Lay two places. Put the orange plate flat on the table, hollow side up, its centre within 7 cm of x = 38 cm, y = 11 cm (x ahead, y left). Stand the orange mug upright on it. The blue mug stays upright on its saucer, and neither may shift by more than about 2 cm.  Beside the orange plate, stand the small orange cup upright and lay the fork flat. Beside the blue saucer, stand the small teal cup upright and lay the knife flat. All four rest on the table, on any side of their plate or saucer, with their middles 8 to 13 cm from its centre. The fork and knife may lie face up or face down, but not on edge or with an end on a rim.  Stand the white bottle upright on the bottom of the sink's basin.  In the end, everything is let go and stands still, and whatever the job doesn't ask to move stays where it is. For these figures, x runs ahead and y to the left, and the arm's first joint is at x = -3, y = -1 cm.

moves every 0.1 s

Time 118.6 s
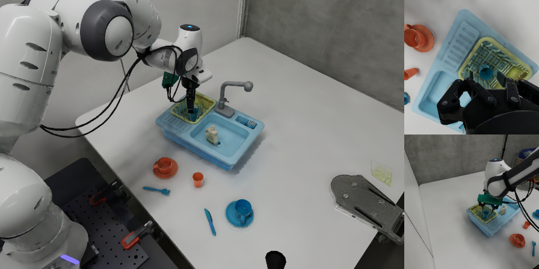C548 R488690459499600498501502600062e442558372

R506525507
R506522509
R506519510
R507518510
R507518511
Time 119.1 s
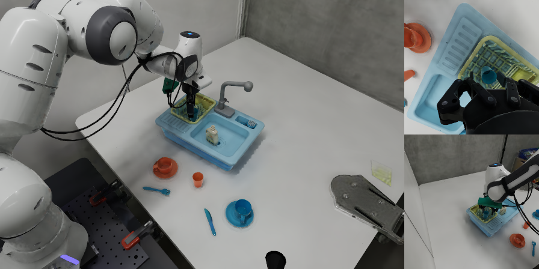C548 R488694458499600498501502600062e443561374

R507518510
R507518510
R506517508
R505516507
R505516506
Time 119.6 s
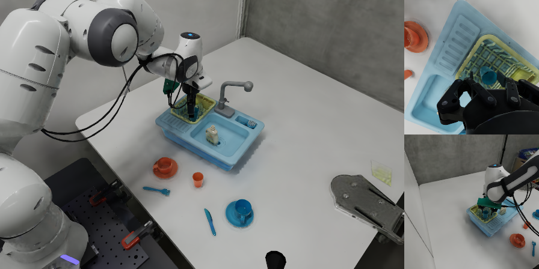C548 R489696459499600499501501600062e443562374

R505516506
R505516506
R505516505
R504515504
R502514500
R501512498
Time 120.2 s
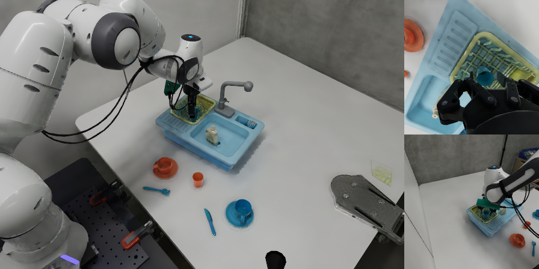C548 R489699460499600500501500600063e444564375

R502507500
R503499504
R503494505
R502493504
R501495501
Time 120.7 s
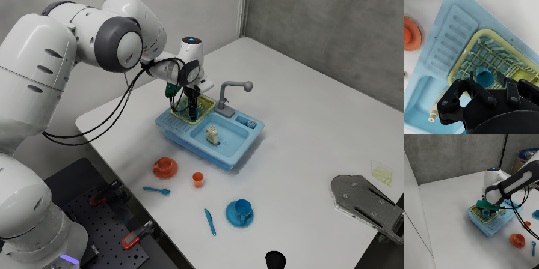C548 R490700461500600500500500600063e444566376

R499497499
R499498497
R498498497
R498498497
R498498497
R498498497
R498498497
R498498497
R499499497
R499499498
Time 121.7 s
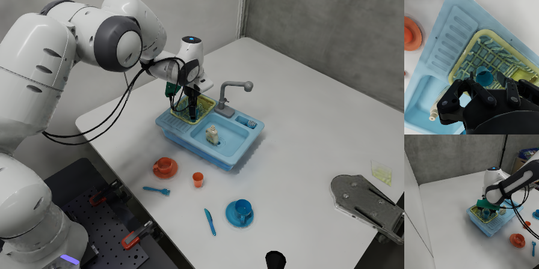C548 R490700461500600500500500600063e444566376

hold
hold
hold
hold
R500500500500501500460
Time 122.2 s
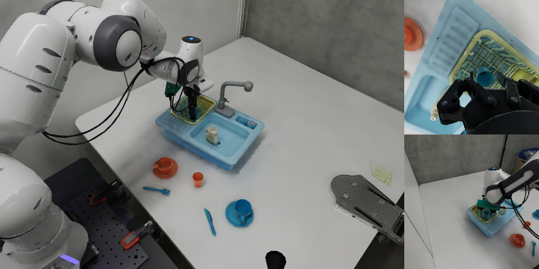C548 R490699461500600500500500600063e444565376

R500500500500501500460
R500500500500501500460
R500500500500501500460
R500500501500501500460
R500500501500501500460
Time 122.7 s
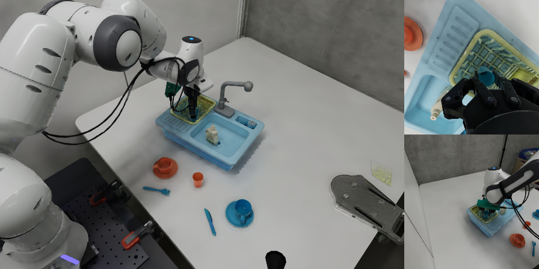C548 R490699460500600500500500600041e444565376

R499500501500501500460
hold
hold
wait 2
R500478500
R500455500
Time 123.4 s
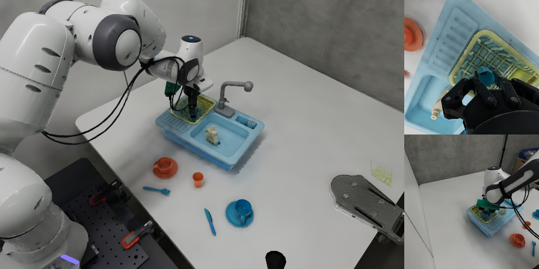C548 R490698461500600500501500600041e443564375

R498443485
R495440469
R493454454
R492469446
R492480443
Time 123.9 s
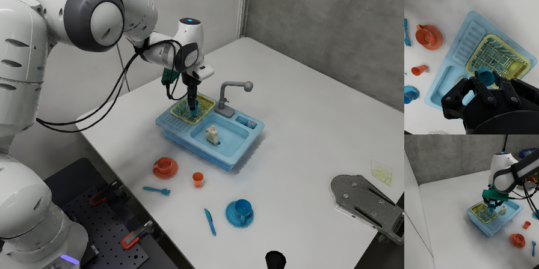C548 R490681453500600499503501600041e440550367

R494489459
R498493461502497500490
R502494461502496500490
R505494456503496500490
R505495467503497500490
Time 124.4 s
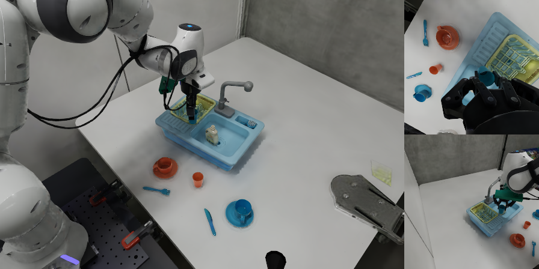C548 R490678435499600497503503600041e439541359

R506494466503497500490
R507495465503497499490
R509496460503497499490
R508496470503497499490
R509496468503497499490
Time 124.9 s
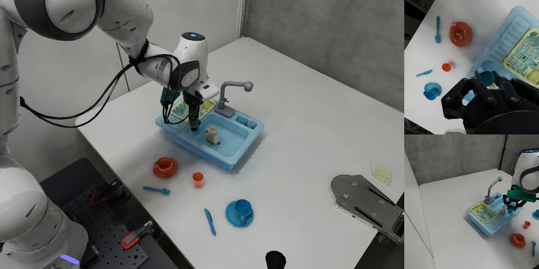C548 R493678421499600497504503600041e439536352

R511497467503496499490
R513498461503496499490
R510498471503497499490
R511499470503497499490
R512499469503497499490
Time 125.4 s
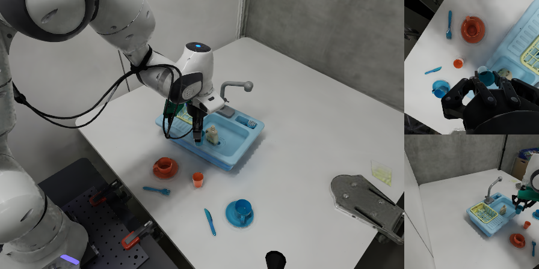C548 R497678407499600498503502600041e440533347

R514501463503496499490
R512500472503496499490
R513502471503497499490
R514505470503497499490
R516508465502497499490
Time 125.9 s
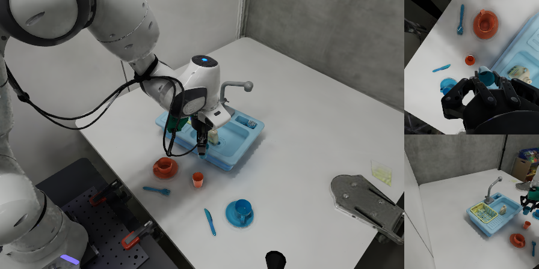C548 R501680394498600498503502600041e441531342

R514506475502496498490
R515511475502496498490
R515516475503496498490
R517522471503497498490
R518531471502497499490
